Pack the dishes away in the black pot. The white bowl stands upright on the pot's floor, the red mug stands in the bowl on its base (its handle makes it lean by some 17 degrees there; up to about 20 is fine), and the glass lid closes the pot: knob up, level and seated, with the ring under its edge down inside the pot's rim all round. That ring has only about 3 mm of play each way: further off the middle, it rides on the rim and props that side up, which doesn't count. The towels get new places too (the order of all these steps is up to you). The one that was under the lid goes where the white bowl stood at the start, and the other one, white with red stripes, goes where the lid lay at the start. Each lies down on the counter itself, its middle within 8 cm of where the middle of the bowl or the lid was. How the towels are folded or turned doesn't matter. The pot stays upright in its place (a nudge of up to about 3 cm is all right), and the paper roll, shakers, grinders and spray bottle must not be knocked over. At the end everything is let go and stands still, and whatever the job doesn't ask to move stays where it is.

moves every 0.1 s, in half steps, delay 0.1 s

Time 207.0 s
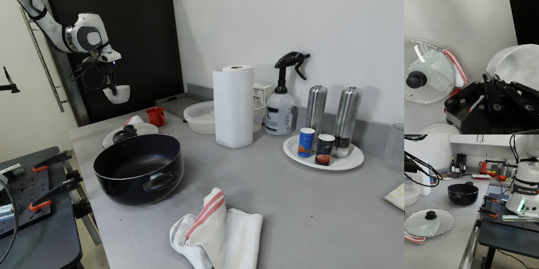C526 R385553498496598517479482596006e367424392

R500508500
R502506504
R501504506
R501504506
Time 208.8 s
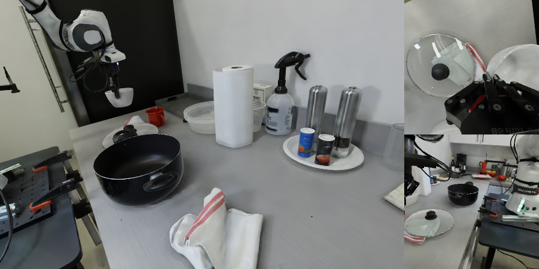C526 R396553478494599515479484596006e368418382

R530474406504500495495
R526476416504500495495
R528476411504502495495
R531474409504502495495
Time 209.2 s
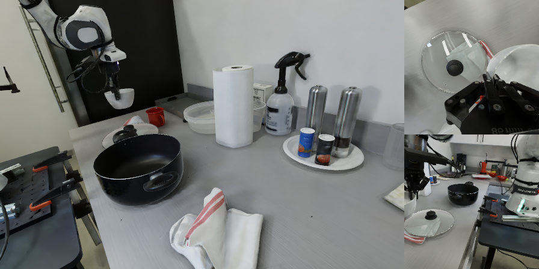C526 R401552467494599516479484596006e366414375

R527476418
R531476412
R533474408
R531476416
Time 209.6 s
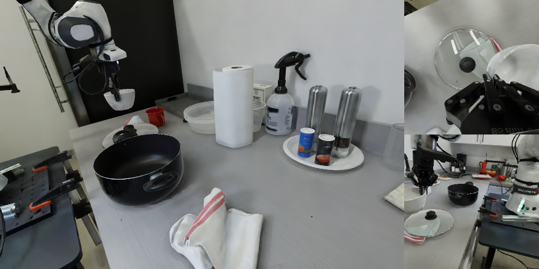C526 R405550456494599516480483596006e364412369

R535476412
R536476409
R531476416
R532476411
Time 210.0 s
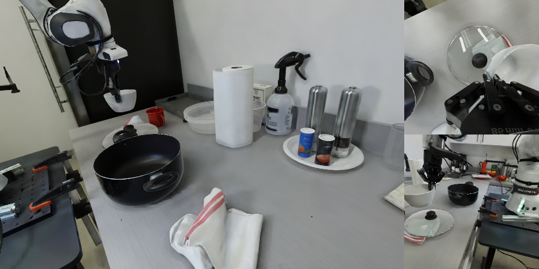C526 R411549445495598517480483596006e362410363

R532476406
R526476416
R528476411
R527474409
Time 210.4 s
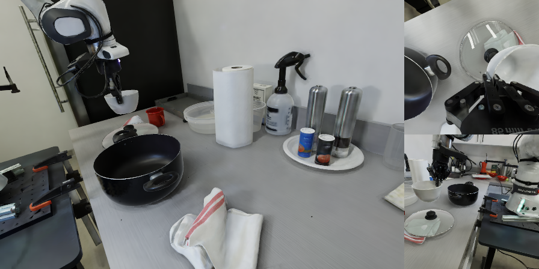C526 R417548434496598517480482596006e359408358

R522476416
R524476413
R525476410
R521476419
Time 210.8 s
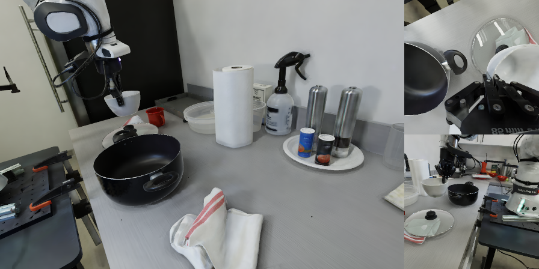C526 R422546423496598517480483596006e357408353

R524476413
R525476410
R523478418
R524478413
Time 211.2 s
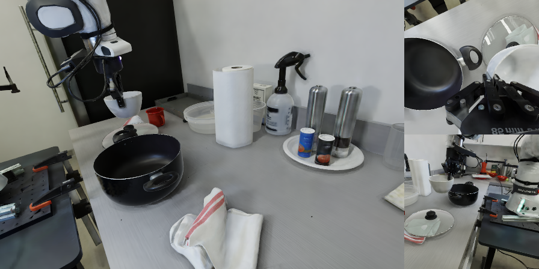C526 R427545412496598518480482596006e355407349

R527478409
R522478416
R525478410
R526478407
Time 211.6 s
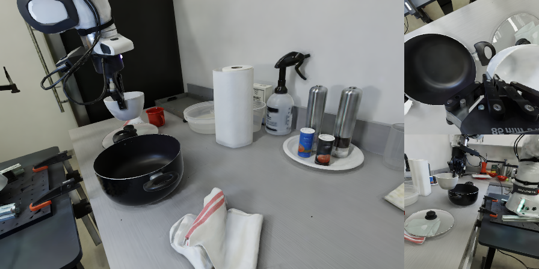C526 R432543401496598519481481596006e353407345

R522480416
R524482413
R527482409
R523482418
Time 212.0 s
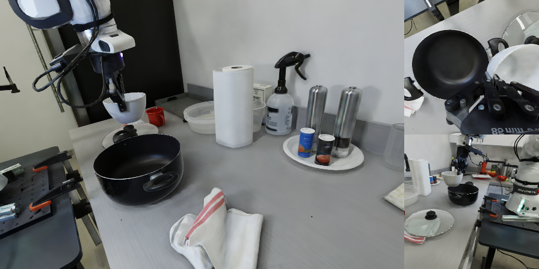C526 R437542390496598519481481596006e352407343

R527488414
R531492412
R531496421
R533512422
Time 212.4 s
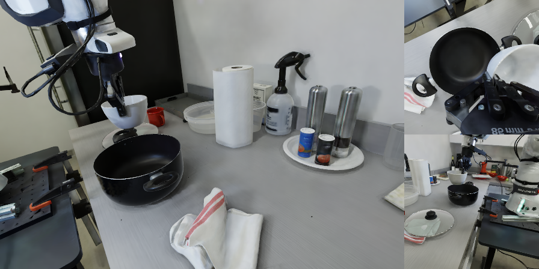C526 R441542378497598519481481596006e352407341

R535528421
R532534431495496503495
R533554438494498501495
R536570447
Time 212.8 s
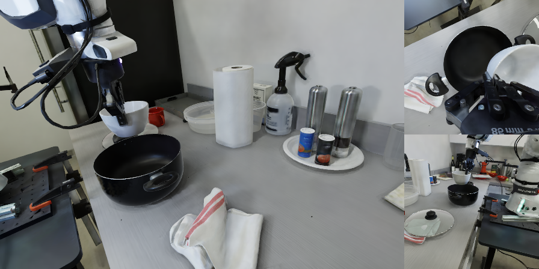C526 R444545369496598519480481596006e356407341

R532570458
R528582467
R525590475
R522582482
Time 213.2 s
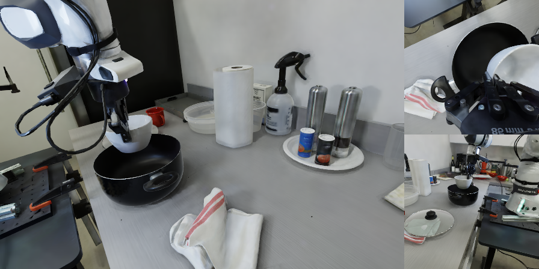C526 R446556364496598519480481596006e366409346

R520586487
R520584492
R518580495
R518562495
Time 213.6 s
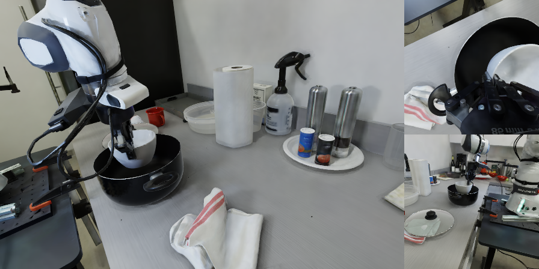C526 R446567363496598519480481596006e377413352

R517554493
R516544492
R516538492
R515532490
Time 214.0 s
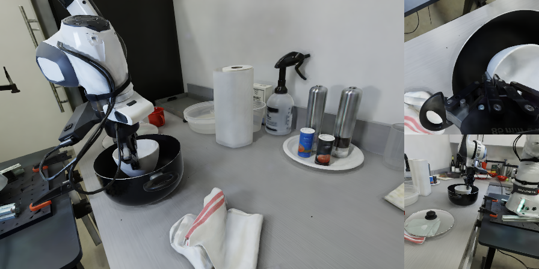C526 R447574364495598518479481596006e384416357

R513528491
R513524491
R513522491
R512522489
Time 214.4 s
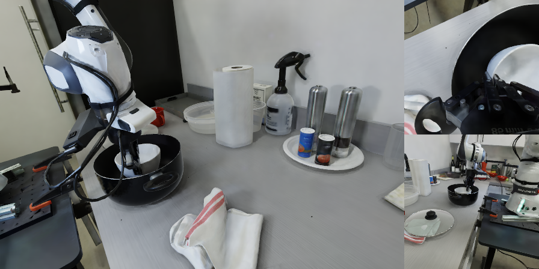C526 R447578364495598518479481596006e388418358

R512522489
R511516490498500496517
R511512490498500496517
R511506490498500496515
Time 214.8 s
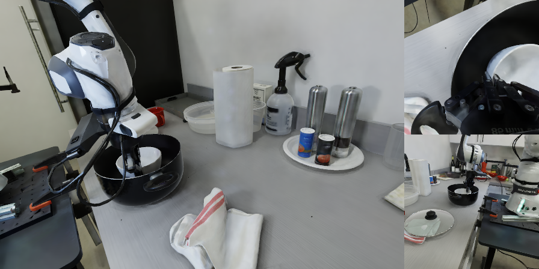C526 R447580364495598518479481596017e390420359

R508506489497500499506
R505506488
R502508487
R501508488
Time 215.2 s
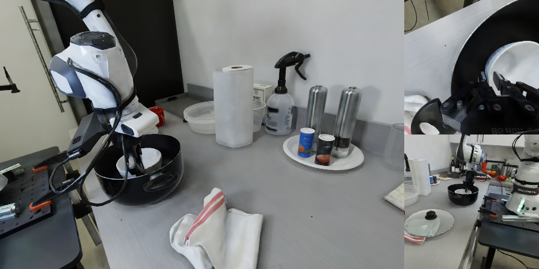C526 R448580364496598519479481596022e390420359

R502508490
R501506493
R501504497
R501500497
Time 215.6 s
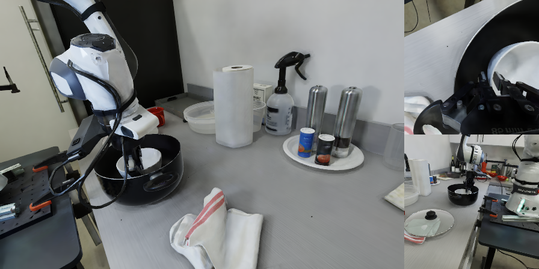C526 R448581363496598518480482596022e391420359

hold
hold
hold
hold
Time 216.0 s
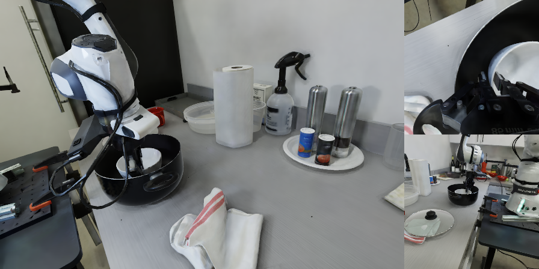C526 R449581362496598517478482596022e391421359

hold
R500470496
R502440490
R498416505
